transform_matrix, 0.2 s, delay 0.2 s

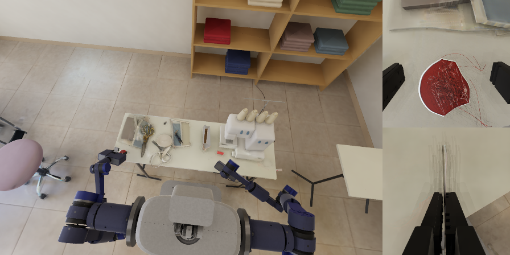R 365 -230 38, 37 -23 -90, -52 -86 0, 2. L 400 523 47, 64 -12 -76, -17 -99 1, 68. Camera 19 9 1312, 44 3 -90, 11 -99 2
right matrix: 0.770 -0.517 0.374 0.365 -0.465 -0.856 -0.226 -0.230 0.437 0.000 -0.899 0.038; gripper: 0.002
left matrix: 0.750 -0.170 0.640 0.400 -0.123 -0.985 -0.119 0.523 0.650 0.010 -0.760 0.047; gripper: 0.068

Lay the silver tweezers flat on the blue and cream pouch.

right matrix: 0.935 -0.103 0.340 0.383 -0.103 -0.995 -0.018 -0.032 0.340 -0.018 -0.940 0.084; gripper: 0.000
left matrix: 0.749 -0.171 0.640 0.400 -0.123 -0.985 -0.119 0.523 0.650 0.010 -0.759 0.047; gripper: 0.067
